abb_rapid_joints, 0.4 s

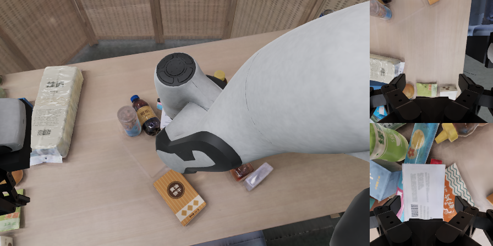R joints 36 14 -14 -140 -14 160 97, 489 -69 97, 18 -8 -98, -94 27 -20, 85. L joints 0 -41 -1 -153 1 112 44, 332 252 324, 1 2 -100, -100 -1 -1, 85. Camera 150 -1 770, 44 -9 -89, -21 -98 0
T_ROB_R: MoveAbsJ [35.8,13.5,-13.9,-139.7,-14.3,160.4,96.8], vmax, fine, tool0;
T_ROB_R: g_MoveTo 84.7;
T_ROB_L: MoveAbsJ [0.3,-40.8,-0.5,-153.0,0.8,112.5,43.9], vmax, fine, tool0;
T_ROB_L: g_MoveTo 84.9;

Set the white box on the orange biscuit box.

T_ROB_R: MoveAbsJ [35.4,16.3,-13.9,-138.8,-13.9,163.8,96.7], vmax, fine, tool0;
T_ROB_L: g_MoveTo 85.0;
